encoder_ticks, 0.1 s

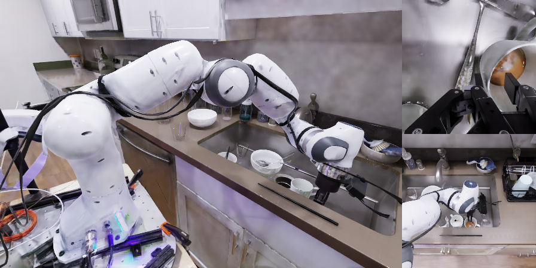R joints -18 65 -12 -70 6 124 -127, 609 -331 -130, -20 -2 -98, -97 -16 20, 33. Camera -31 -491 469, 53 72 -46, 80 -60 -1
1839,2786,1912,1257,2120,3464,607,33

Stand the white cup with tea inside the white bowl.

1836,2800,1913,1275,2120,3471,608,0
